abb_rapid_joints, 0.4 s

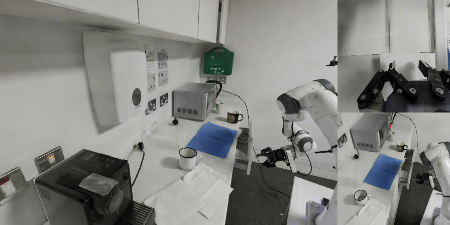R joints -28 48 -39 -126 88 82 -69, 366 -287 -122, 73 59 -34, 36 10 93, 60. Camera 221 785 563, 61 -71 -34, -76 -65 -2
MoveAbsJ [-27.6,48.4,-38.6,-125.5,88.0,81.5,-68.8], vmax, fine, tool0;
g_MoveTo 59.8;

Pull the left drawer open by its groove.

MoveAbsJ [-27.1,48.0,-38.3,-125.6,88.3,82.0,-68.4], vmax, fine, tool0;
g_MoveTo 59.9;
